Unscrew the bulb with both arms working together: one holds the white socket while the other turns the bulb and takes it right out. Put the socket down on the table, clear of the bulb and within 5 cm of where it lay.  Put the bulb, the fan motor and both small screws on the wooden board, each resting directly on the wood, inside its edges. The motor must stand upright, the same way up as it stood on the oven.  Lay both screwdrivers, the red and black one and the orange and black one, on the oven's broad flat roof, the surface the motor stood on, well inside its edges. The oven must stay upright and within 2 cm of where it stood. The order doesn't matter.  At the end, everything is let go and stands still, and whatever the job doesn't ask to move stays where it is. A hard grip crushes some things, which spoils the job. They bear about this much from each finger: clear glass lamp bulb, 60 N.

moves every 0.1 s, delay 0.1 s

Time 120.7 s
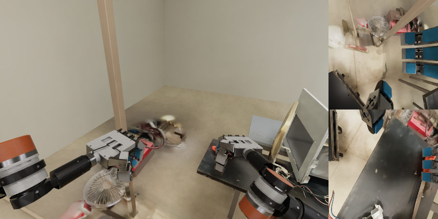C525 R563627377492599485441483421119e613620290 L467611355491599505504495600040e366583311 E500524

R498501495
R498500496
R499500497500500500522
R499500497500500500522e505498501
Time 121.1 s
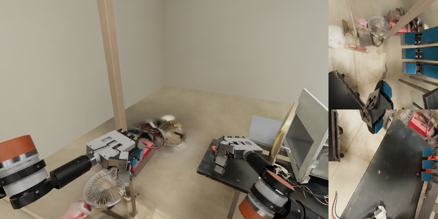C525 R563627376492599485441483421125e613621289 L467611355491599505504495600040e366583311 E500524

R499500497500500500511e505498501
R499500498
R499500498
R499500497
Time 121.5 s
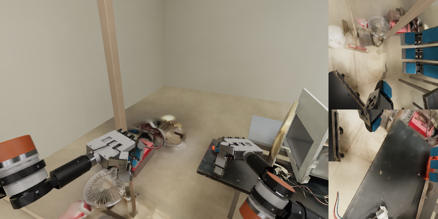C525 R562627375492599485441483421139e614620289 L467611355491599505504495600040e366583311 E500524

R499500497
R499500498
R499500498
R499500498
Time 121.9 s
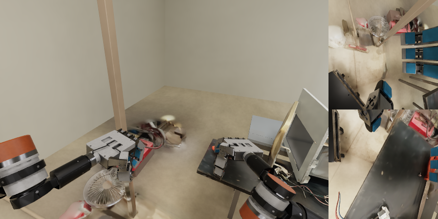C525 R562627373492599485441483421140e614621289 L467611355491599505504495600040e366583311 E500524

R499500498
R499500498
R499500497
R499500497
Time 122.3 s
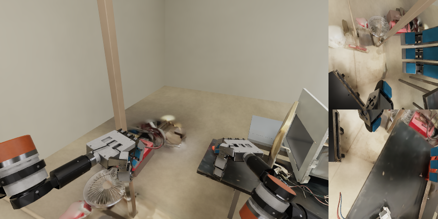C525 R561628373492599485441483421140e613621289 L467611355491599505504495600040e366583311 E500524

Re505498501
Re505497502
hold
hold
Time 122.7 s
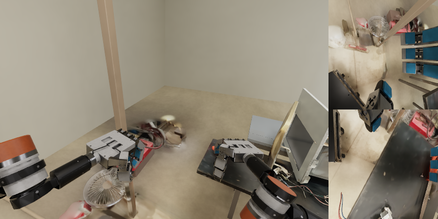C525 R561628372492599485441483421140e615621289 L467611355491599505504495600040e366583311 E500524

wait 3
R503504499500495500500
R506508499500490500500
R506509500500494500500
R503507500
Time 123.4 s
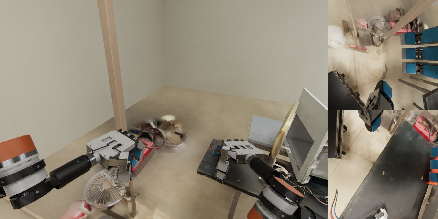C525 R562630372494599484448483416140e619622287 L467611355491599505504495600040e366583311 E500524

R500505499
R500505500
R500506500
R501506500
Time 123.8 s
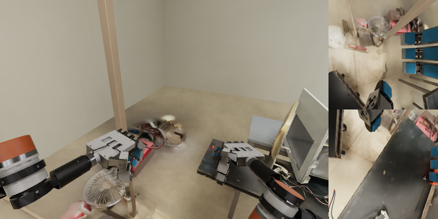C525 R563632372494599484448483416140e620623286 L467611355491599505504495600040e366583311 E500524

R501505500
R500505500
R500503497
R500501494
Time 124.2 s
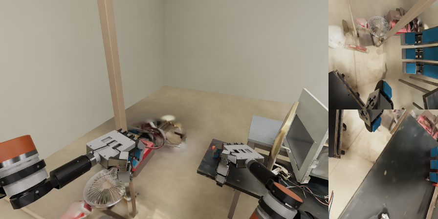C525 R563634371494599484448483416140e621624285 L467611355491599505504495600040e366583311 E500524

R500500494
R500500494
R501500493
R501500493
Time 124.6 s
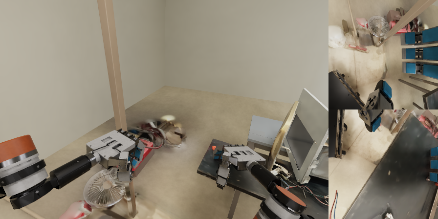C525 R563634369494599484448483416140e621625284 L467611355491599505504495600040e366583311 E500524

R500500493
R500500493
R500496497
R500492501
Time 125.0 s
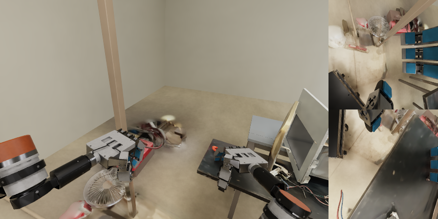C525 R563634366494599484448483416140e621625282 L467611355491599505504495600040e366583311 E500524

R503491501
R506492499
R506496499
R504499499
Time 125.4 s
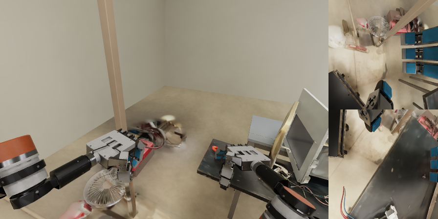C525 R564631366494599484448483416140e622625283 L467611355491599505504495600040e366583311 E500524

R504499499
R504499499
R504500499
R503500499
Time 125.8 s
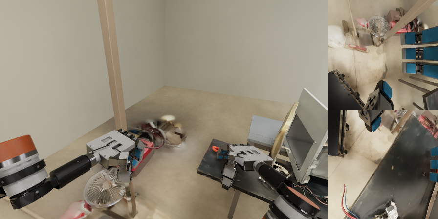C525 R566631366494599484448483416140e623625283 L467611355491599505504495600040e366583311 E500524

R503500500
R503500500
R502500499
R502500499
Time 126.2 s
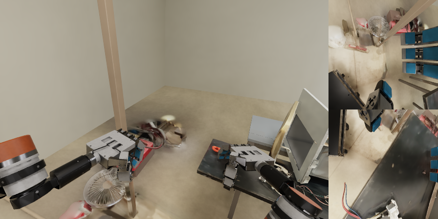C525 R567631365494599484448483416140e624625283 L467611355491599505504495600040e366583311 E500524

R503500500e497504496
R503499500e497504496
R501500499
R502500499
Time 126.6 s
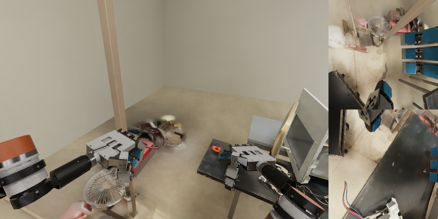C525 R568631365494599484448483416140e623626282 L467611355491599505504495600040e366583311 E500524

R502500499
R502500499
R503500499
R502499500
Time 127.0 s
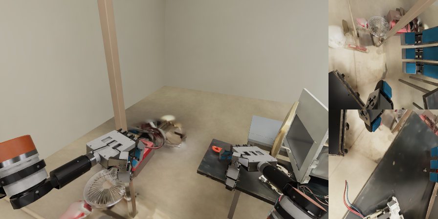C525 R569631365494599484448483416140e624626281 L467611355491599505504495600040e366583311 E500524

hold
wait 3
R498501500500501500500
R497502499500503500500
R496502498
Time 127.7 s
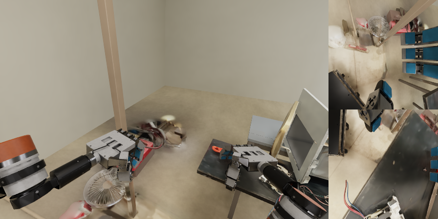C525 R569631365493599485447483417140e623626281 L467611355491599505504495600040e366583311 E500524

R496502499500502500500
R497502499500503500500
R497501499
R498501499500501500500
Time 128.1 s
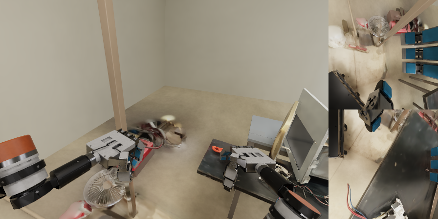C525 R568632364493599485444483419140e621627281 L467611355491599505504495600040e366583311 E500524

R499501499
R498501500500502500500
R498501500e491503497
R498502499e492504496
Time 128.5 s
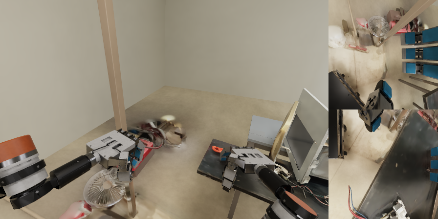C525 R567632364493599485442484420140e619627281 L467611355491599505504495600040e366583311 E500524

R498502499500502501500
R498502499
R498501499
R500501500
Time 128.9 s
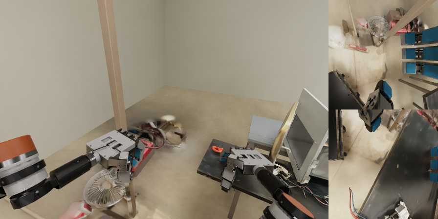C525 R566633364492599485441483421140e617628280 L467611355491599505504495600040e366583311 E500524

R500502500
R500502500
R500502500
hold
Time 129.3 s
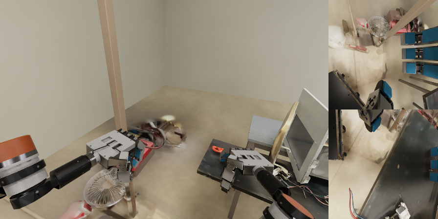C525 R566633364492599485441483421140e617629279 L467611355491599505504495600040e366583311 E500524

hold
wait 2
R500500502
R500499504
R500498505500500500496
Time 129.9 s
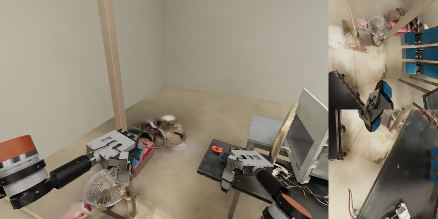C525 R566634364492599485441483421141e617628279 L467611355491599505504495600040e366583311 E500524

R501498506
R501498506
R500497505
R500497505500500500495
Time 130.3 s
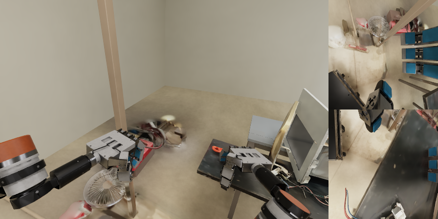C525 R567633367492599485441483421136e617627281 L467611355491599505504495600040e366583311 E500524

R500498505500500500495
R500498505500500500495
R500498505
R500498505500500500495
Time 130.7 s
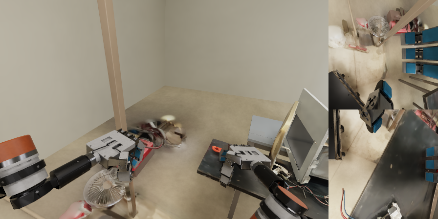C525 R567632369492599485441483421126e617626282 L467611355491599505504495600040e366583311 E500524

R500498505
R501498505
R501499505
R500499505500500500495
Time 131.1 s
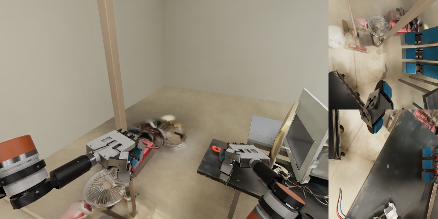C525 R567632371492599485441483421119e617625283 L467611355491599505504495600040e366583311 E500524

R500499505500500500495
R500499503
R500499503500500500496
R500499503500500500495
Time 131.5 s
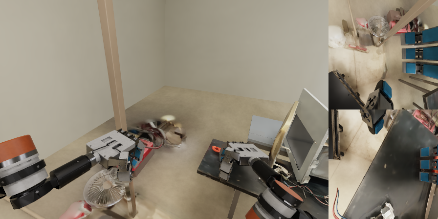C525 R567632373492599485441483421112e617625284 L467611355491599505504495600040e366583311 E500524

R500499503
R500499503
R500499503
R500499503
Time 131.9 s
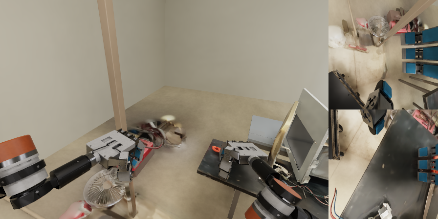C525 R567632374492599485441483421106e617624285 L467611355491599505504495600040e366583311 E500524

R500500502
R500500502500500500495
R500499502500500500495
R500499503
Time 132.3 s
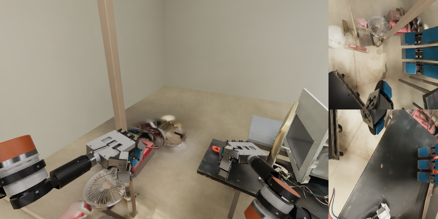C525 R567632375492599485441483421102e617624285 L467611355491599505504495600040e366583311 E500524

R500499503
hold
R500500501500500500496
R500500502
